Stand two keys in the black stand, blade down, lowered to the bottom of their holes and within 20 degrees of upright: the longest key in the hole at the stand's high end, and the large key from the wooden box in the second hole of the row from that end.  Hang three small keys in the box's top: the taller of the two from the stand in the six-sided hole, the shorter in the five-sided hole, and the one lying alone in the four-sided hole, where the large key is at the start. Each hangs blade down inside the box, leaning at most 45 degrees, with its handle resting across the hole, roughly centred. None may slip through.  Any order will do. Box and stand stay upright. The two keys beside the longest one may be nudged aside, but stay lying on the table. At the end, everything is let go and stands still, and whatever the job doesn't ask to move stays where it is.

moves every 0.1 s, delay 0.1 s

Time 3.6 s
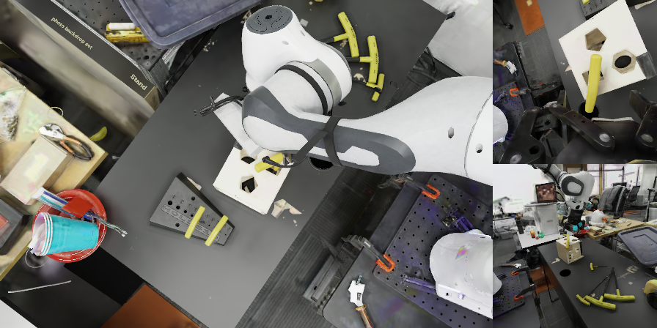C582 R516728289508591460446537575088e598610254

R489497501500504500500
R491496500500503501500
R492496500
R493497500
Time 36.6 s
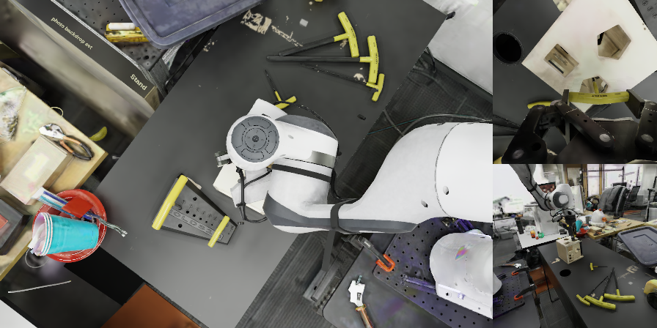C582 R501743290497599510404500472079e595610252

R503504501
R503502501
R503501501
R504501501
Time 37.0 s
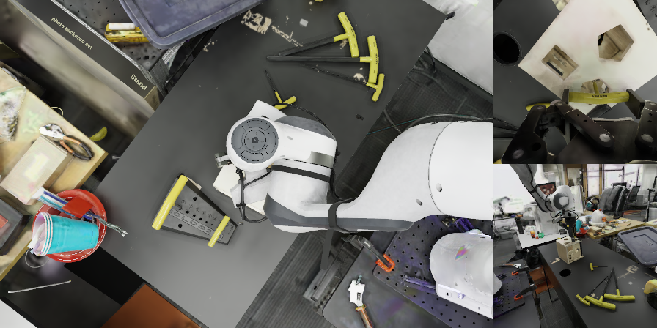C582 R501745290497599510404500472079e594611252

R504501501
R504501501
R504500500
R503500500
R503498500
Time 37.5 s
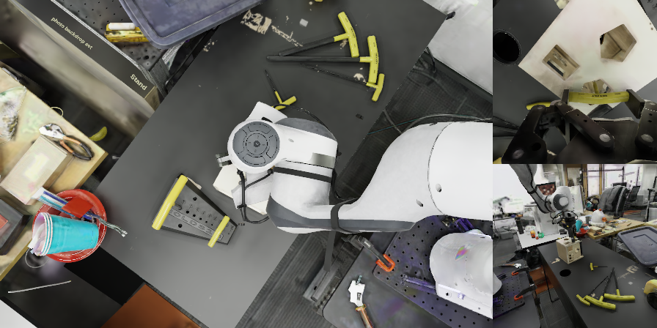C582 R502745290496599512404500472079e594611252

R502497500
R502497500
R501497500
R501497500
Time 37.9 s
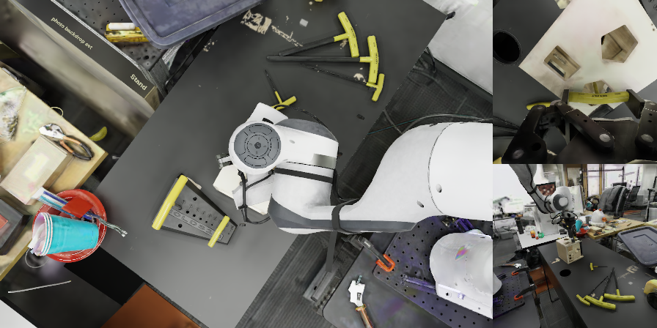C582 R502745290496599512404500472079e595611252

R501498500
hold
hold
hold
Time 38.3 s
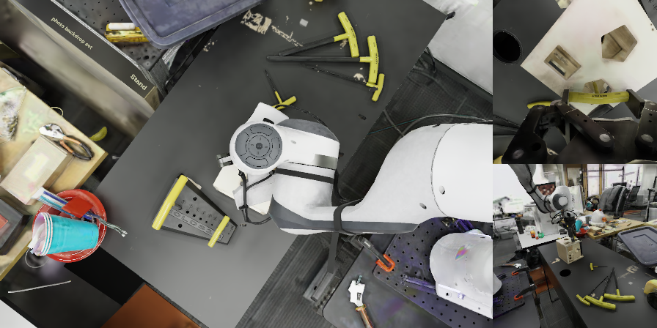C582 R502744290496599513404500471079e595611252

hold
hold
R500500500500500499514
R500500500500500499509
R500498500500500499509
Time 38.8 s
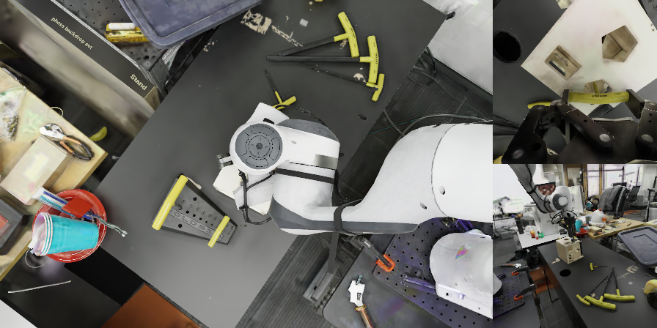C582 R502745290496599513404500471082e595611252

R500496500
R502489501499502499500
R503483502
R510477509495508501500
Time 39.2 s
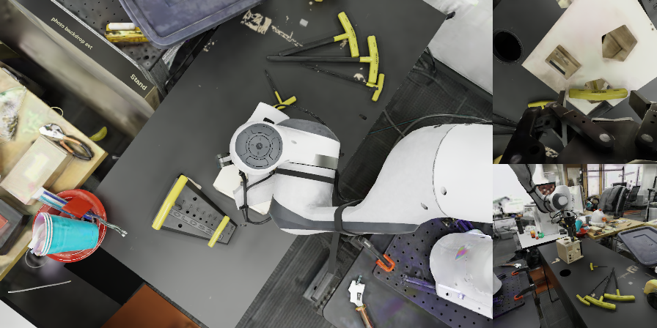C582 R502744291496599513404500472088e596610251

R517474516491514502500
R530477529486522505500
R541481539483527506500
R550490546480532508500
